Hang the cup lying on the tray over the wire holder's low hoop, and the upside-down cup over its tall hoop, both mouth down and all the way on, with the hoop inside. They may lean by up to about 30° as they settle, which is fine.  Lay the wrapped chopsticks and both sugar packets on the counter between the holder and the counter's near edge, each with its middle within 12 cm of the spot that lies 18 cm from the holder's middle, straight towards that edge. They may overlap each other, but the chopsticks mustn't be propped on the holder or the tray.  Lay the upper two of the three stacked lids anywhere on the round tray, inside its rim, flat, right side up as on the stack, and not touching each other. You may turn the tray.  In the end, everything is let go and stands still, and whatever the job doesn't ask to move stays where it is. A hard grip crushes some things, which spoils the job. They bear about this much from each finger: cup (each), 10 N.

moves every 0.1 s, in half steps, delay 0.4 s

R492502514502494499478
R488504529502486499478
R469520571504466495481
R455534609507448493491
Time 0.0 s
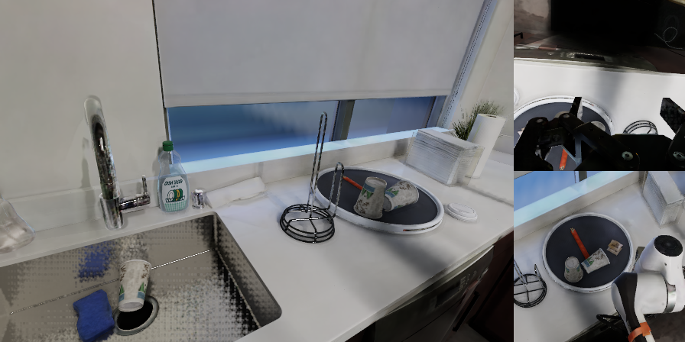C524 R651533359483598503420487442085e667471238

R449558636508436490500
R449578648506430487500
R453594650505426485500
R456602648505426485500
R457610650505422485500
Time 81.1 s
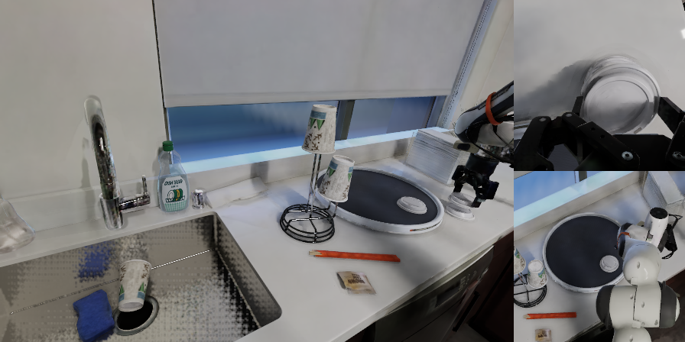C524 R686606437500600499499499400081e650488336

hold
hold
hold
hold
hold
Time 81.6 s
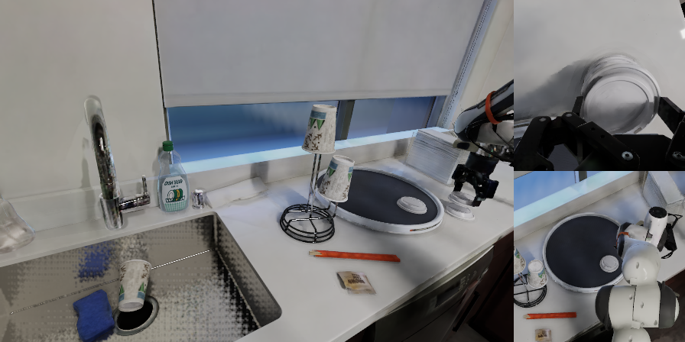C524 R686606437500600499499499400081e649488336

R488496510
R476490522
R443482548
R415472575
R389476601
R375488617
R371514629
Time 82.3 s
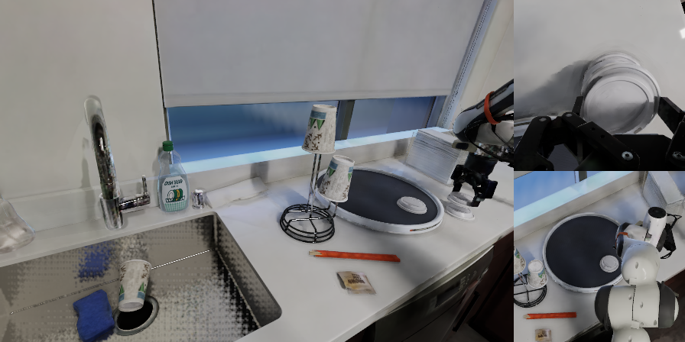C524 R683605438500600499499499400081e648489337

R371536633
R398556619
R422568601
R457570574
R481566552
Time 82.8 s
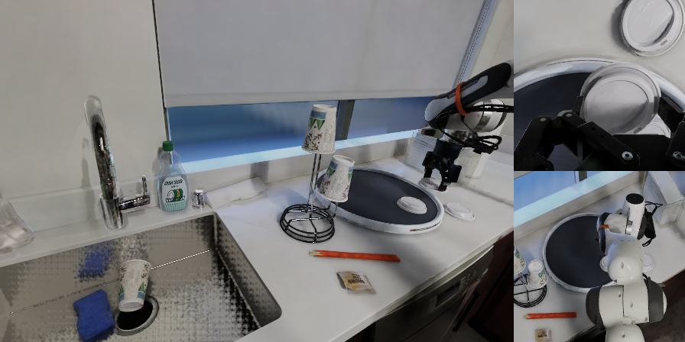C524 R659600454500600500499500400081e642496341

R496548535
R500532526
R503518519
R503510517
R501508513500500504514
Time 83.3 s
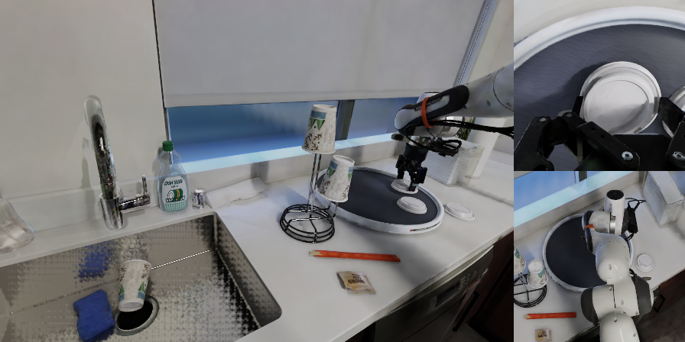C524 R648610465501600499499499400081e639510349

R500508512
R499510510
R499510510
R499510510
R498508508
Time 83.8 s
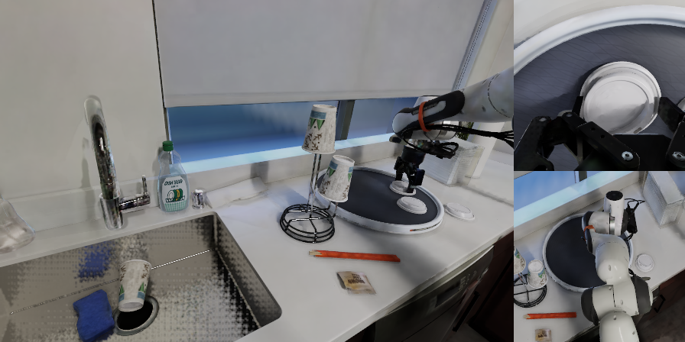C524 R649611466502600500499500400085e639513351

R499504506
R498502504
hold
hold
hold
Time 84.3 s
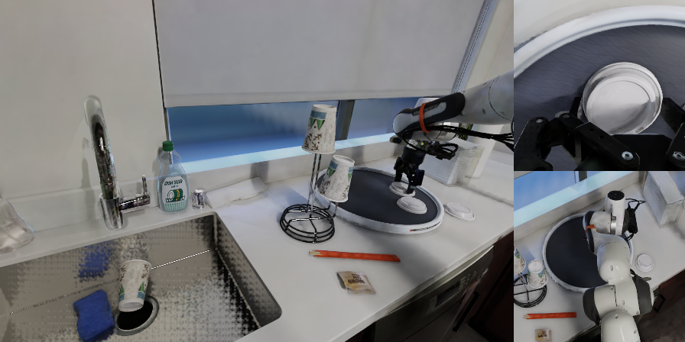C524 R649613467500600499499499400085e640515351

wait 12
R501490497
R501480497
R500452488
R501424478
R500396455
R500382432
R498372407
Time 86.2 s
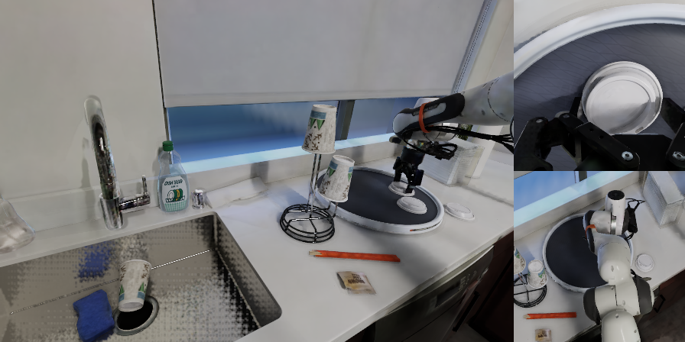C524 R649612468500600500499500400085e640513351

R499370390
R498394395
R499418408
R501454433
R505480455
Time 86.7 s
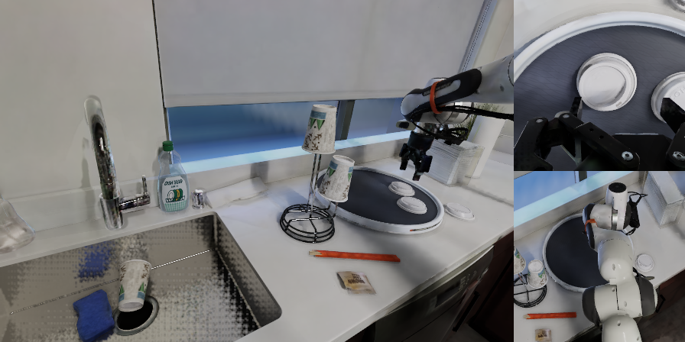C524 R648593461499600501500501400085e640501344

R506496472
R508500486
R506498494
R505494497
R503492501
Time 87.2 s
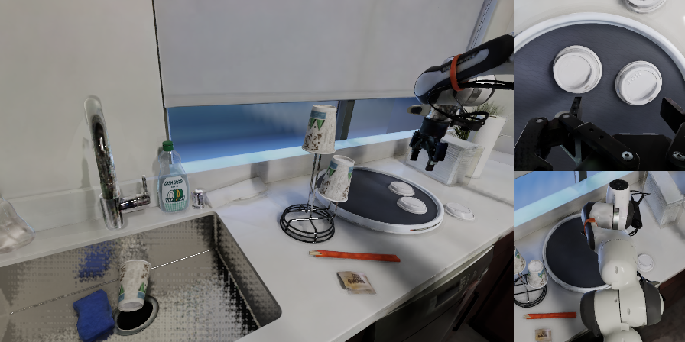C524 R648582451498600499500499400085e639487335

R503494501
R501496502
hold
hold
hold
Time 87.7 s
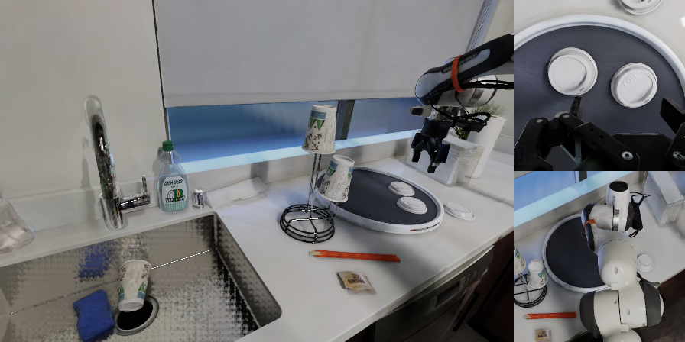C524 R648582450500600499500499400085e639486334

hold
hold
hold
hold
hold
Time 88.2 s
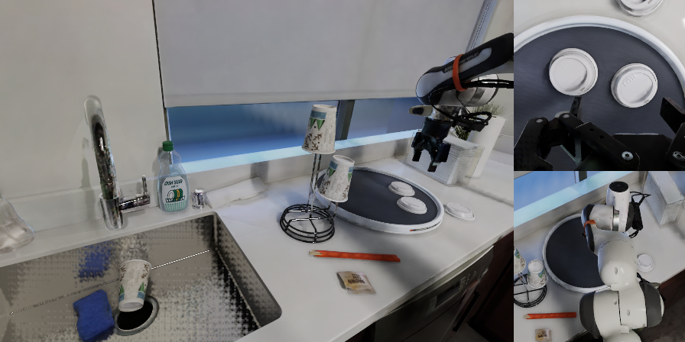C524 R648582450500600500500500400085e639486334

hold
hold
hold
hold
hold
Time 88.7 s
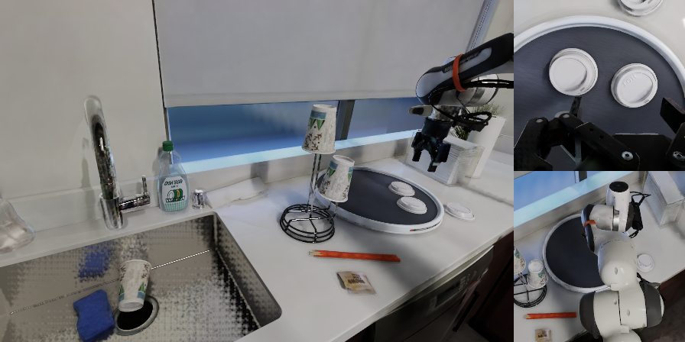C524 R648582450500600500500500400085e639486334

hold
hold
hold
hold
hold
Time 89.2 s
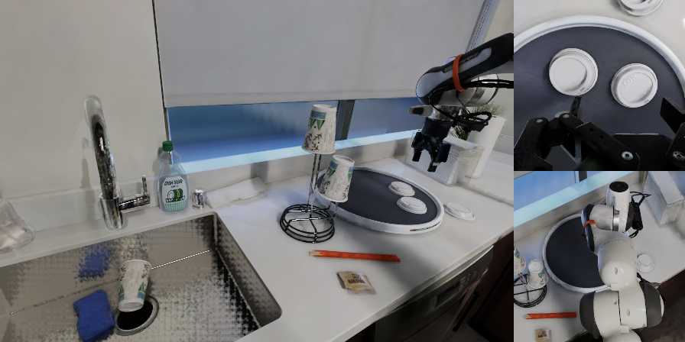C524 R648582450500600500500500400085e639486334

done
